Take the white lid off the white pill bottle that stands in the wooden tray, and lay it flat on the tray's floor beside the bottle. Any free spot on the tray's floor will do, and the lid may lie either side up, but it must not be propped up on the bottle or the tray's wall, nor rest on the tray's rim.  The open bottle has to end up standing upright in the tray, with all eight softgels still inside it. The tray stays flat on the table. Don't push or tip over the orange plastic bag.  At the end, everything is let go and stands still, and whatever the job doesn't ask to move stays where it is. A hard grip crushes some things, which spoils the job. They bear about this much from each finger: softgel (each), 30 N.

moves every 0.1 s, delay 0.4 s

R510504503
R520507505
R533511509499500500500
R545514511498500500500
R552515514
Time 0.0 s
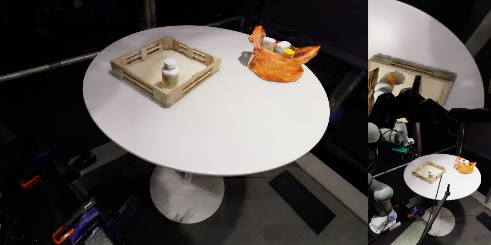C548 R436540365502600508408499539088e384450254

R554515516497498500500
R554516517497498500500
R554515518497498500500
R542511515
R543510515
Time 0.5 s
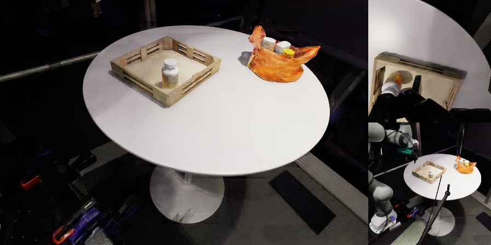C548 R448545367501600507409498541088e389450261

R544510515498498500500
R549511515498498500500
R542509512
R544511513498498500500
R545512514497498499500
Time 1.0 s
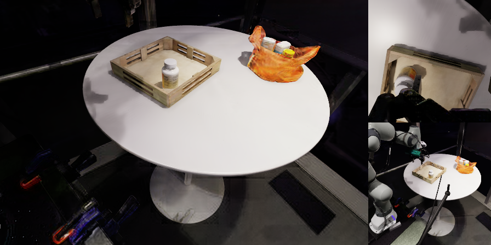C548 R462551371500600505409498541088e399450272

R549513515497498499500
R541511512
R538516511
R534518510
R531518509498498500500
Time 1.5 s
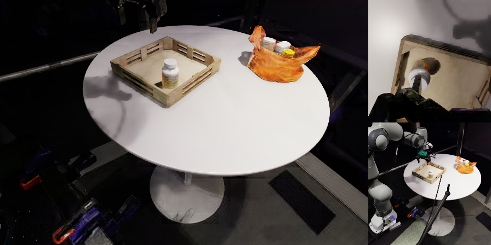C548 R476556375500600503409499541088e407452282

R529517508
R526514507
R520508506
R516507505
R512506503
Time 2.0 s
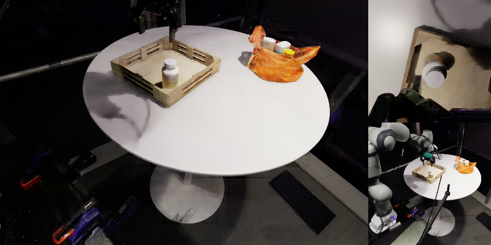C548 R486563377499600501409498541088e414455289

R511506502
R510507501
R510507501
R510507501
R509506501
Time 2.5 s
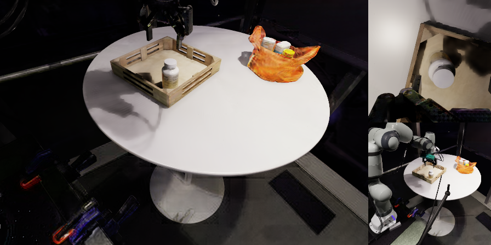C548 R489567379498600500409498541088e418458293

R509503500
R508500500
R508498500
R508497500
R508497500
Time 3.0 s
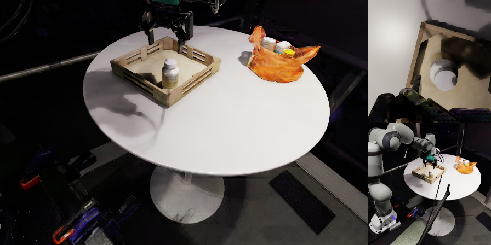C548 R490570379498600500409498541088e419459294

R507498500
R505499500
R502500500
hold
hold
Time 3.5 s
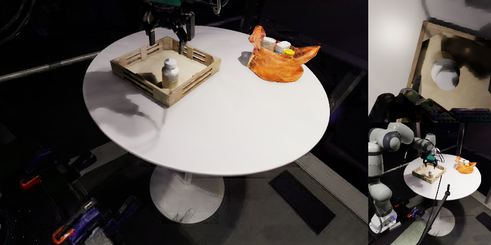C548 R492570379499600500408499540088e419459295

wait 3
R501503507
R502506513
R503514515
R502520514
R501523511
R500521508
R499516507
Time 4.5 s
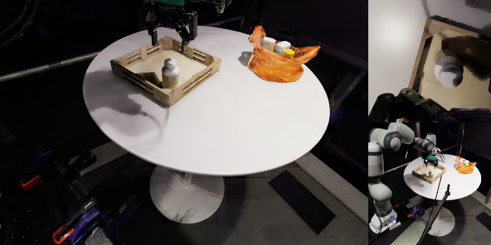C548 R493571381499600500408499539088e421460296

R498512505
R498509504
R498509503
R497509503
R497509502
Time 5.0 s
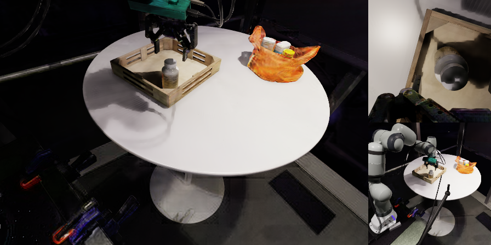C548 R494579383499600500408499538088e423463300

R497507502
R496504502
R496502501
R496500501
R496500501
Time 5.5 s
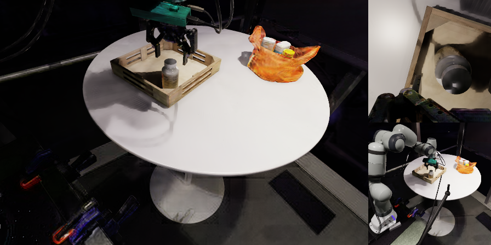C548 R494582383499600500408499538088e424464301

R496500501
R496500501
R497500500
R498500500
hold
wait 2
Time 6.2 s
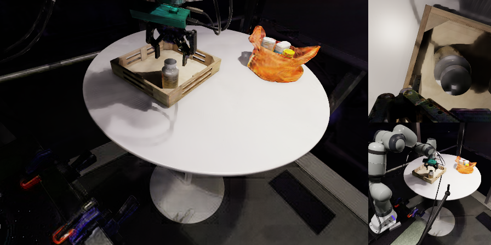C548 R494582384499600500408499538088e424464301

hold
hold
hold
hold
hold
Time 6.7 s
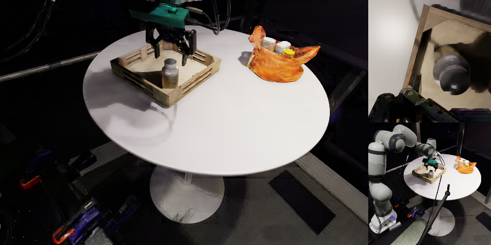C548 R494582384499600500408499539088e424464302

hold
R499499499500500500460
R499499499500500500460
R499499499500500500460
R499498500500500500460
R499498500500500500460
R499498500500500500460
R499498500500500500460
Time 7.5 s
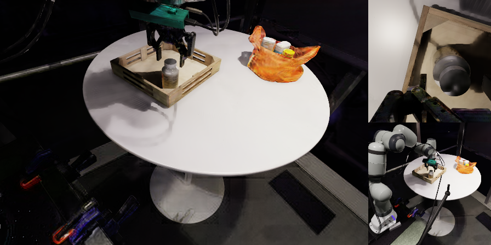C548 R493583384499600500408499539065e424464302

R500499499499500500461
R500499499499500500461
R500499499499500500461
hold
hold
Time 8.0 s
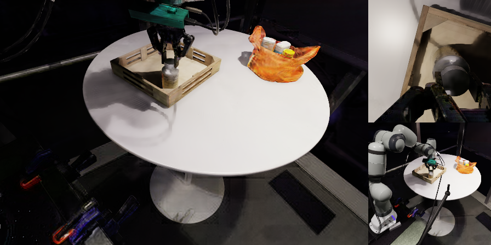C548 R493582384499600500408499539039e424464301

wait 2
R500494498
R500488499
R501479499
R501473500
R502478501
R502486501
R502495501
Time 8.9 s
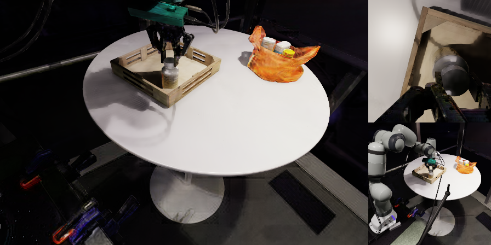C548 R493580384499600500408500539039e424463301

R503500501
R503502501
R503502501
R503502502
R503502502
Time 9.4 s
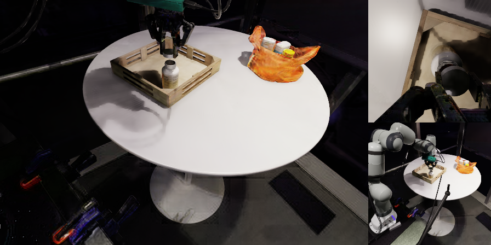C548 R493574383499600500408500539039e422462299

R503502502
R503502502
R503502502
R502502502
R501501501
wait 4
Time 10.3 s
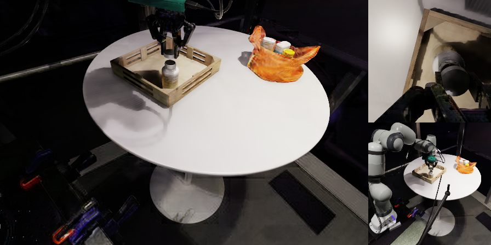C548 R493575384499600499408500539039e422462300

R499499509
R498499519
R498500533
R498502544
R499504548
R500512549
R502520548
R503525546
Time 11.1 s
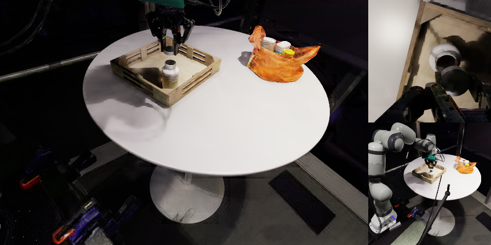C548 R493574390500600499408500539039e423465303

R503536535
R503543524
R503547516
R505536512
R504531510
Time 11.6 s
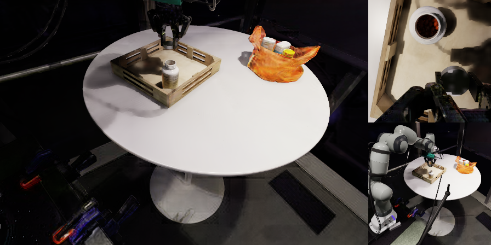C548 R491580406500600499408500539039e427473312

R504525508503501499490
R503522507503501499490
R502521506503501499490
R501518506
R501515505
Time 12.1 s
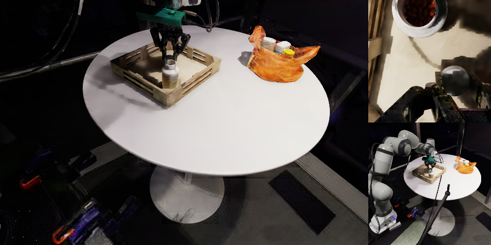C548 R492594408499600497408500539039e430480318

R500513505
R500511505
R500511505
R500511505
R501510505
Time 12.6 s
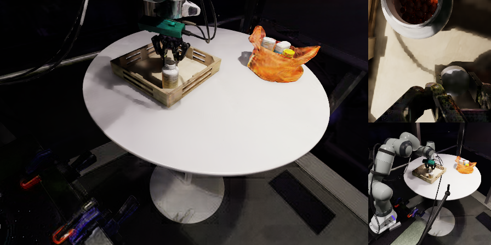C548 R492600408499600497408500539039e432483320

R501507505
R501504505
R501502505
R501501505
R500501503
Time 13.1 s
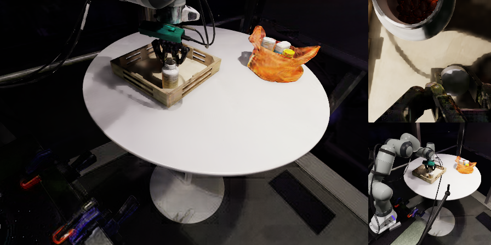C548 R492604408499600497408500539039e432485321

R500502501
hold
R500501498
R500500498
R499500498
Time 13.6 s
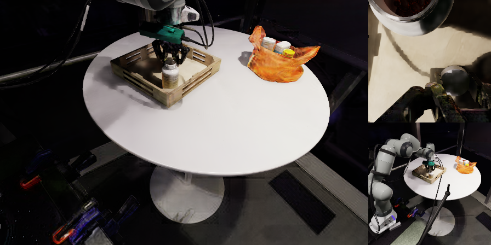C548 R492604410500600499408500540039e432485321

R499500498
R498500498
R499499499
R499498499
R499498499
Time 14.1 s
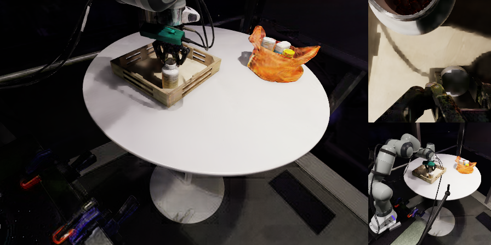C548 R493604410500600500408500540039e433485321

R499498499500499500523
R499498499500499500523
R499498499500499500523
R500498499500500500515
R500498499500500500506
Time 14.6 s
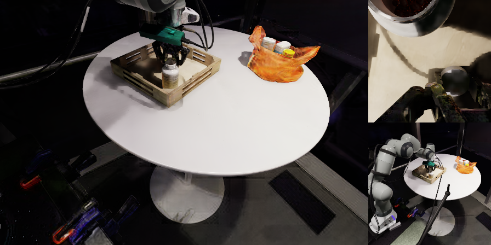C548 R492605410500600500408500540039e433485321

R500498499
R500498499
R500499498
hold
hold
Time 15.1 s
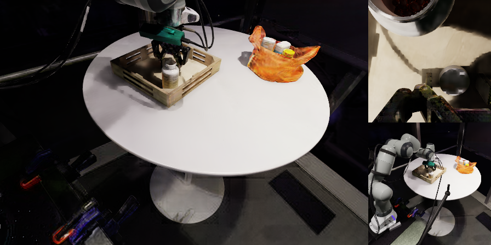C548 R492604410500600500408500540062e433485321

hold
hold
R500490500500500500511
R500481501500500500511
R500461500500500500524
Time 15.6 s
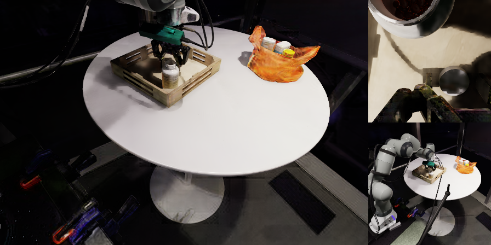C548 R492604409500600500408500540062e432484320

R499445499499500501515
R498434497499500501514
R498429497
R498439498
R498452499
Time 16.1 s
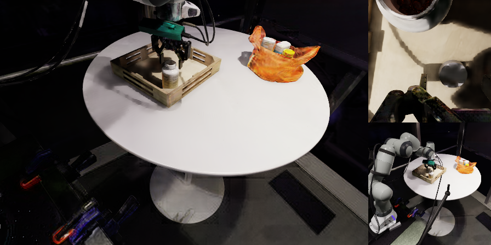C548 R493597410501600501408500540084e431481319

R499473500
R499489501
R500499502
R501502502
R501502503
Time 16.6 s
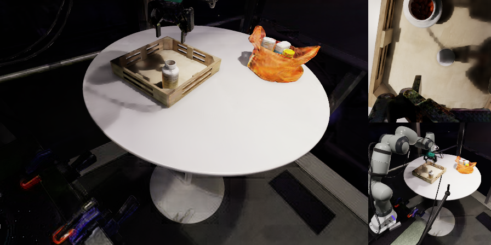C548 R492574409501600501408501540088e427474313

R501502503
R501502504
R502502505
R502502505
R501502504
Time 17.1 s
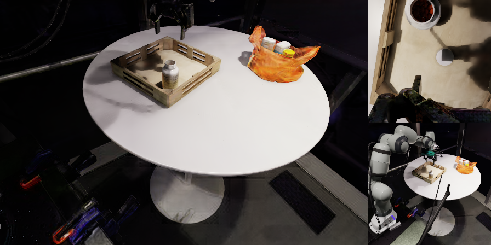C548 R492574408501600500408500540088e427473313

R500502503
hold
hold
R498499500
R498499500
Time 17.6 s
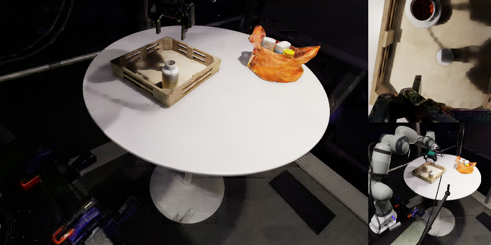C548 R493574409500600500408500540088e428474314

R498499500
R498499500
R498499499
hold
hold
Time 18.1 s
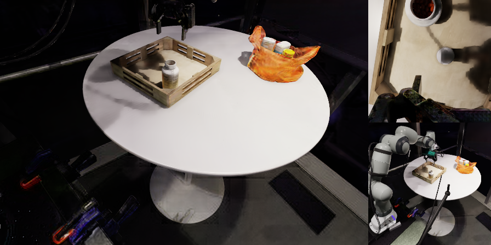C548 R493574410500600500408500540088e428475314

hold
hold
hold
hold
hold
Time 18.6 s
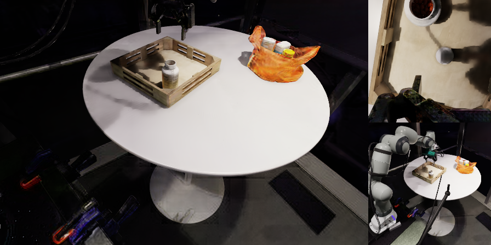C548 R493574410500600500408500540088e428475314

hold
hold
hold
hold
hold
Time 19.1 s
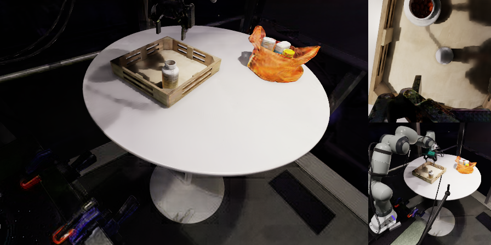C548 R492574410500600500408500540088e428475314

done
